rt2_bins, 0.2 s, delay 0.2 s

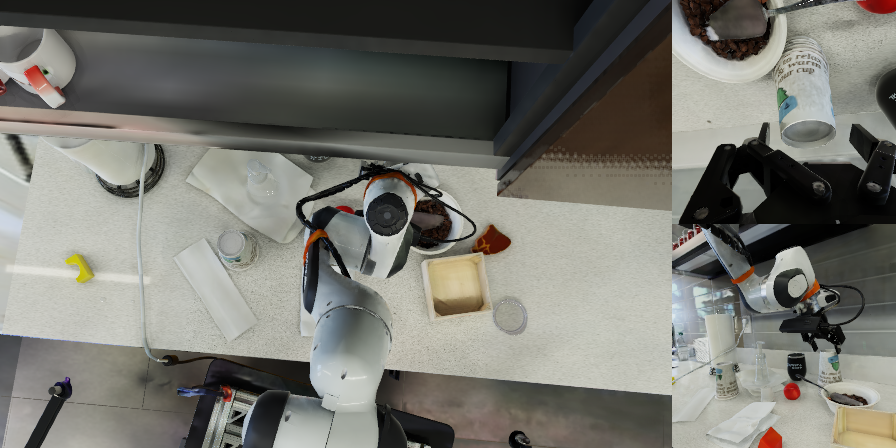R 628 -1 156, 49 -1 -87, 0 100 -1, 88. Camera 232 20 1462, 19 5 -98, 27 -96 0

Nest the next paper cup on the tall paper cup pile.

0 113 147 126 128 128 139 1
